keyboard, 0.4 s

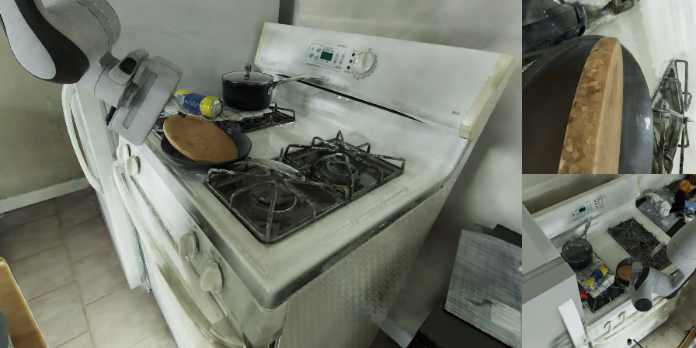R -175 228 577, 83 56 4, 56 -83 4, 36. Camera 323, 3 53 85, 100 -6 0

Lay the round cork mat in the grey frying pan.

> a22 r1 s1 j10 z13
